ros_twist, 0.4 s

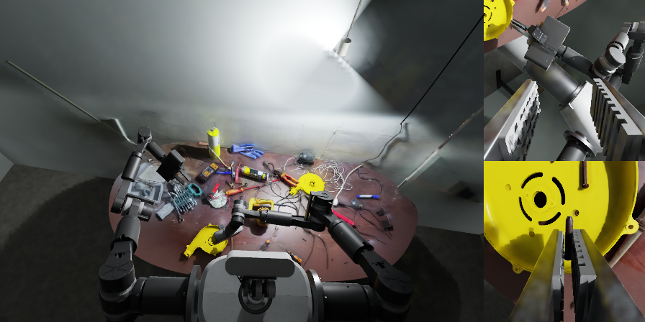R 318 137 87, 2 27 -96, 51 -83 -22, 5. L 522 315 319, -59 -74 -31, 35 -58 74, 32. Camera -97 49 1439, 55 0 -83, 3 -100 2

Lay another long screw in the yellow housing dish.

right_twist: {linear: {x: 0.003, y: 0.001, z: -0.101}, angular: {x: 0.00, y: -0.01, z: 0.00}}
right_gripper: {position: 0.000}
left_twist: {linear: {x: 0.000, y: 0.000, z: 0.000}, angular: {x: 0.00, y: 0.00, z: 0.00}}
left_gripper: {position: 0.031}
